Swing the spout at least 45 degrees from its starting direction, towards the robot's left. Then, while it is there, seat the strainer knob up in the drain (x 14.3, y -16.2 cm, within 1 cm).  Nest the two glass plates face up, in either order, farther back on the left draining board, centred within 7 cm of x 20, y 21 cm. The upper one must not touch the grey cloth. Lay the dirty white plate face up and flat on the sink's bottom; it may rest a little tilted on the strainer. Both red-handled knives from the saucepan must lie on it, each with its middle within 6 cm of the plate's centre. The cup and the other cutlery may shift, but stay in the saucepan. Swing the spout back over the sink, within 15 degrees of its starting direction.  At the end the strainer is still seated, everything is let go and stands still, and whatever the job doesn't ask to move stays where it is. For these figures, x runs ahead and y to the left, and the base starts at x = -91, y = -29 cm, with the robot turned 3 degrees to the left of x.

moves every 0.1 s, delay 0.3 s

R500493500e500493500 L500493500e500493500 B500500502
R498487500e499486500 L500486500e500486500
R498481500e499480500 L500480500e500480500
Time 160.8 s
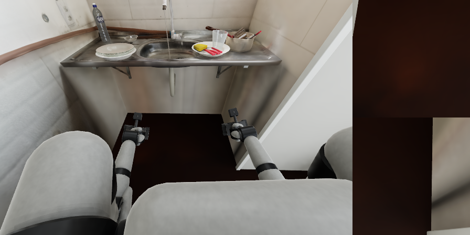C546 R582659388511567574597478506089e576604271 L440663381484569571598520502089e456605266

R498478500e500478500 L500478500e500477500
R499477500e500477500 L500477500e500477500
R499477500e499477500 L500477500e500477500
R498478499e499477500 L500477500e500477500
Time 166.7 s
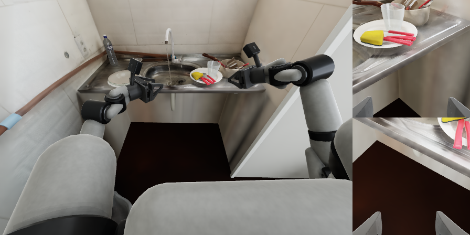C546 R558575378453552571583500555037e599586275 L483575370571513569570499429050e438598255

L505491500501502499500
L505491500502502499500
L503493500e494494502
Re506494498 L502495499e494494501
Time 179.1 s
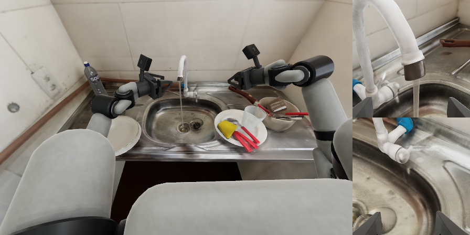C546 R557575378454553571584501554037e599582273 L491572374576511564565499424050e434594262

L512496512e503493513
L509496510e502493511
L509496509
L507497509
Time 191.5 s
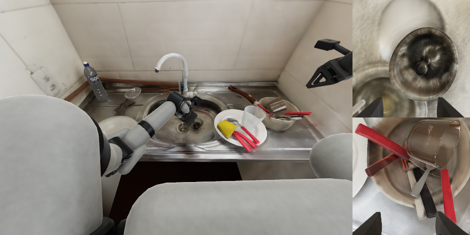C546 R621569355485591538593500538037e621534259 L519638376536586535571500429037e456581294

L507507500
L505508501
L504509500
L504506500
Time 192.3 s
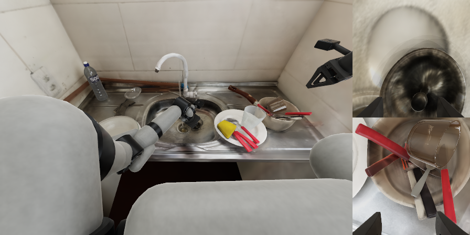C546 R621569355485591538593500538037e621534259 L523646379536586536571500429037e463581295

L503505498
L502503498499501500495
L501502497499501500495
L501501498499501500495
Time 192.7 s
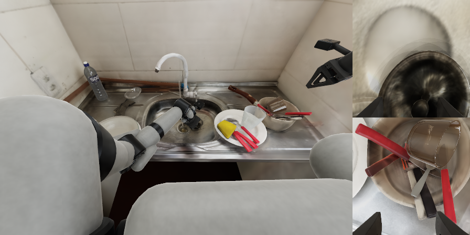C546 R621569355485591538593500538037e621534259 L523648380536586536571500429037e464581296

L501500498499501500495
L501500498500500500495
L501499499500500500495
L500500499500500500495
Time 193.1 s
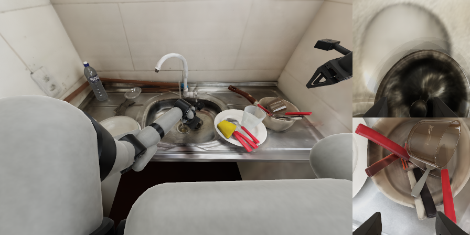C546 R621569355485591538593500538037e621534259 L524649379536587535570500429030e465581296

L500499500500500500495
L500499500500500500495
L501498500500500500495
L501499500500500500495
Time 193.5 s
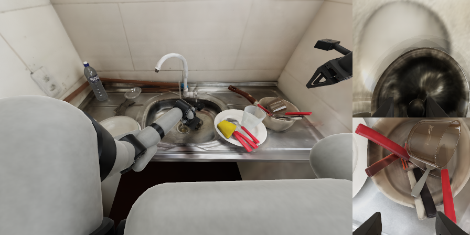C546 R621569355485591538593500538037e621534259 L523649379536587535570500429020e465581296

L500499500500500500495
L500499499500500500495
L499499499500500500495
L499500499499500500495
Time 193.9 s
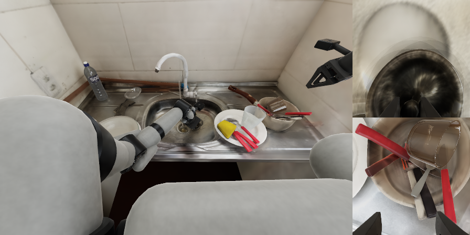C546 R621569355485591538593500538037e621534259 L524649379536587535570500429013e465581296

L500499500500500500507
hold
hold
hold
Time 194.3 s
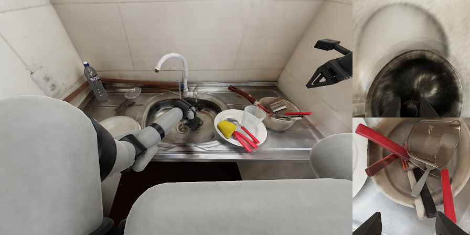C546 R621569355485591538593500538037e621534259 L524649379536586535570500429013e465581296

hold
L500491500
L500483500
L492484500
L482491500
L473498499
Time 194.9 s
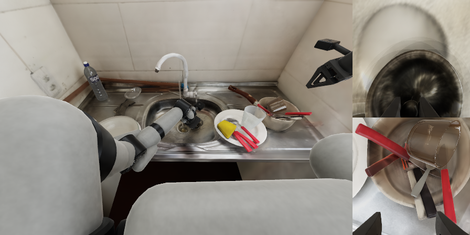C546 R621569355485591538593500538037e621534259 L524648379536586535570500428013e464581295

L475500499
L481500499
L490498499
L493497500
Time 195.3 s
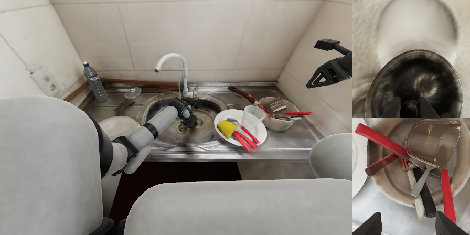C546 R621569355485591538593500538037e621534259 L518646378536586535570500428013e459581294

L493497500
L491498500
L492498500
L494498500
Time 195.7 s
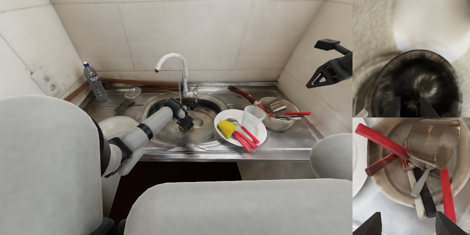C546 R621569355485591538593500538037e621534259 L513646378535587535570501428013e455581293

L494498500
L494498500
L496497501
L499497500
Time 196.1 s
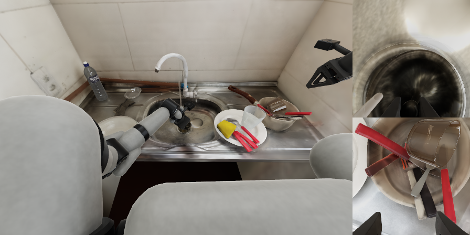C546 R621569355485591538593500538037e621534259 L510647377535587535570501428013e453581292

L502496501
L502497501
L501497501
L501497501
